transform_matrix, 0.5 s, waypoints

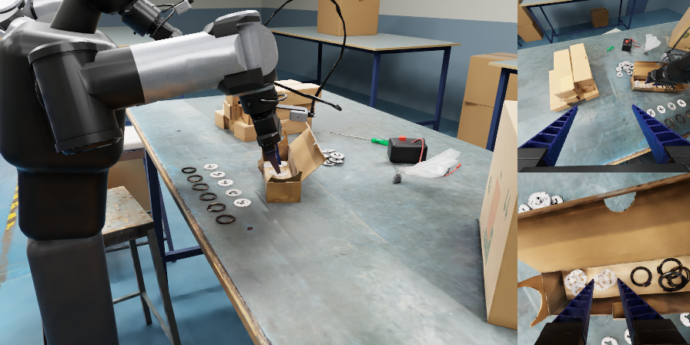R 451 27 30, 35 -5 -93, -44 -89 -12, 45. L 340 323 258, 78 -21 -59, -26 -97 -1, 103. Camera -2 -926 439, 36 86 -38, 92 -39 -1
right matrix: 0.826 -0.440 0.353 0.451 -0.452 -0.890 -0.054 0.027 0.338 -0.115 -0.934 0.030; gripper: 0.045
left matrix: 0.568 -0.262 0.781 0.340 -0.161 -0.965 -0.206 0.323 0.807 -0.008 -0.590 0.258; gripper: 0.103

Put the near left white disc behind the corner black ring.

right matrix: 0.828 -0.435 0.355 0.451 -0.447 -0.893 -0.052 0.027 0.340 -0.116 -0.933 0.019; gripper: 0.029
